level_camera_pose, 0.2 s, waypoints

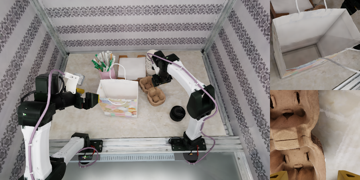R 143 797 501, -3 99 12, 94 -2 35, 45. L -207 578 312, 54 64 55, 84 -33 -44, 93. Camera 948, -1 87 50, 100 1 0
R536699375497599512594498535045 L448645328554564555584467456093

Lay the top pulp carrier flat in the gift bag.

R533699374499600505593499536044 L448644327553564555584466459093
